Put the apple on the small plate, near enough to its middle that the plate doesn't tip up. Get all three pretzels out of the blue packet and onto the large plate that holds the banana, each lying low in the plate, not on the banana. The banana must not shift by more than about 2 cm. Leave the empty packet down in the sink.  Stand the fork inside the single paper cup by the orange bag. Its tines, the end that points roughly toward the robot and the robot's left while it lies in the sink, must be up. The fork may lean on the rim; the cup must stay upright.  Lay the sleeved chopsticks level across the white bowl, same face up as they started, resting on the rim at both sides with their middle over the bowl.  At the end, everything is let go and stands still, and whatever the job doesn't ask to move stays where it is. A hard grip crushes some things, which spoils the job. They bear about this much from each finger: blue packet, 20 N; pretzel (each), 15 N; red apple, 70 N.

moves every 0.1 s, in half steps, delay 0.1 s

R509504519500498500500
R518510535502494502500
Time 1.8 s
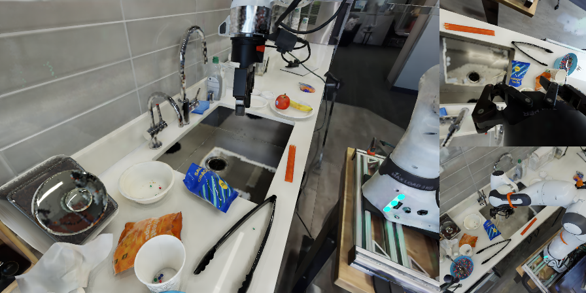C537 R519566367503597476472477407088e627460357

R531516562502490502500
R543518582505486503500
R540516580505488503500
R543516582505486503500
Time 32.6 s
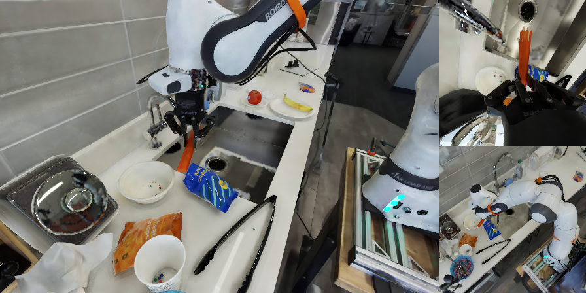C537 R484594370499600501599501489024e590474363

R403548444
R418546451
R418550451
R423550453
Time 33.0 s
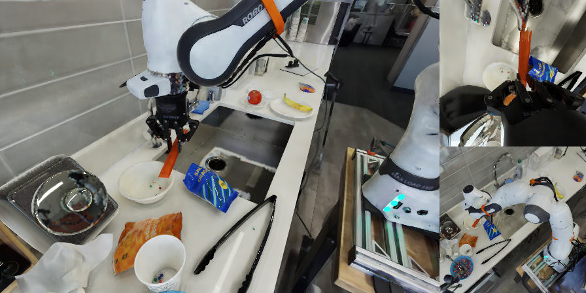C537 R474595365499600500599501490024e583479363

R425548452
R431548453
R444546459
R451546464
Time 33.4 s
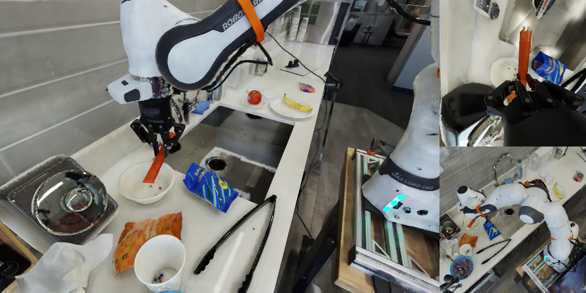C537 R465596362499600500599501490024e577485362

R458544467
R462542466
R466542465
R468542465
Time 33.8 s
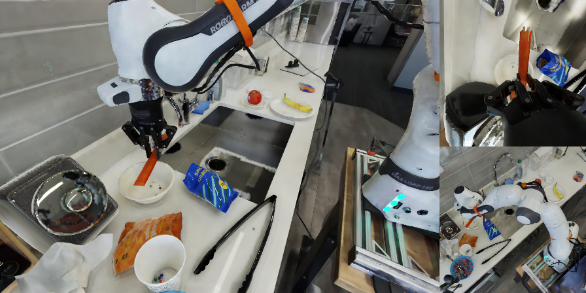C537 R461597360499600500599501490024e574489362

R468544465
R470544467
R474544468
R479542471
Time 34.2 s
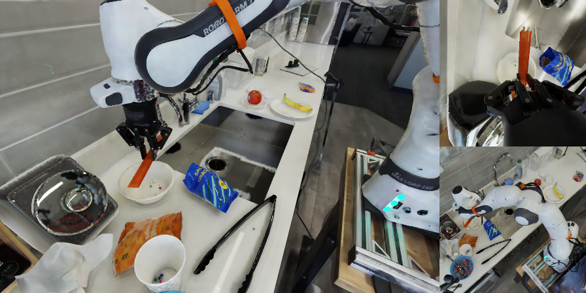C537 R458597359499600500599501490024e572491361

R483542473
R487540474
R489540473
R489540473
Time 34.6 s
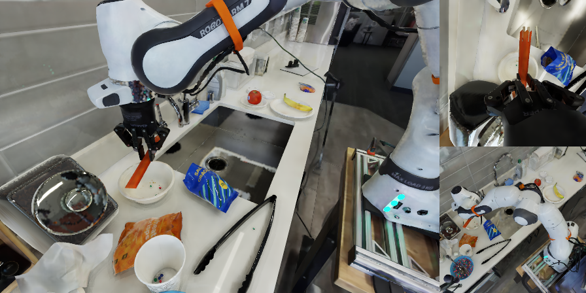C537 R457598358499600500599501490024e571493361

R490536477
R491526485
R493512495
R494500503
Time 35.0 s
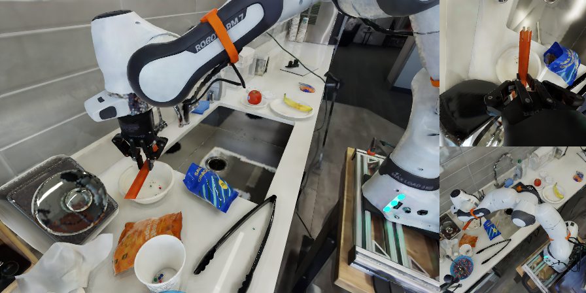C537 R456603355501600500600499491024e568495360

R497494505
R500492502
R502496500
R506498497
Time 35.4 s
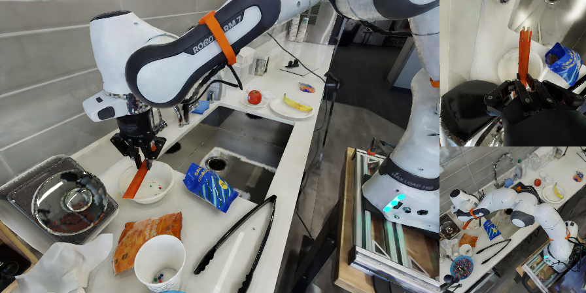C537 R455603356500600500600500491024e568496360

R506498497
R506498497
R506498497
R506498497
R506498497
R506498497
R506498497
R506498499
R504498499
hold
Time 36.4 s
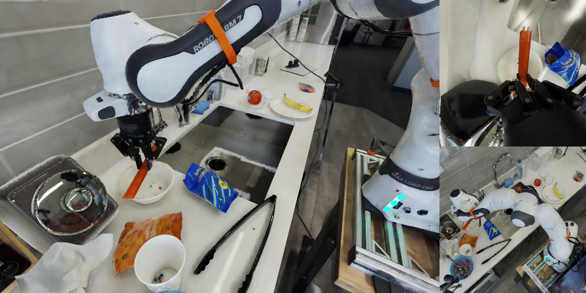C537 R456602355501600500600499490024e568496360

hold
hold
hold
hold
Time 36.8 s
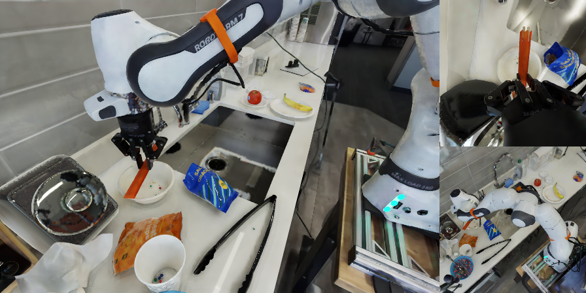C537 R456602355501600500600499490024e568495360

R496520501
R496534499
R494544499
R492544499
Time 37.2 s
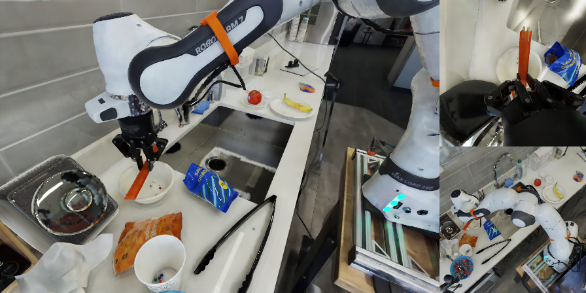C537 R456604355500600500600500491024e568496360

R490542502
R488538502
R488534502
R488532502
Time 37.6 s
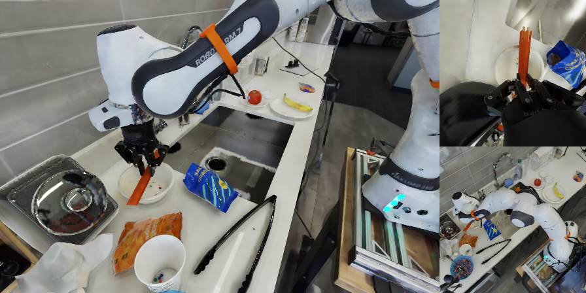C537 R457609355500600499600499491024e567497360

R489532504
R489532504
R489528504
R489522504
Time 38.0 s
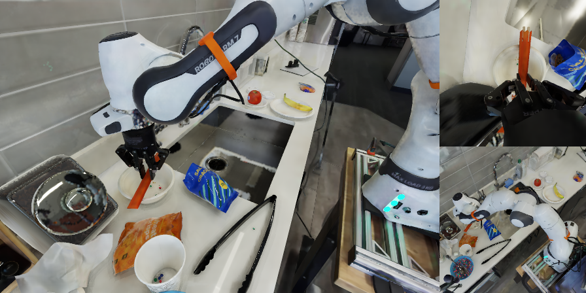C537 R457611354500600499600499491024e567498360

R489516504
R489514504
R489512504
R489512504
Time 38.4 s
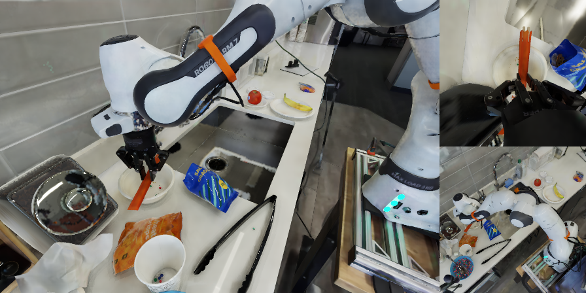C537 R457612354500600499600499491024e566499360

R489508504
R488506502
R492506501
R496506499
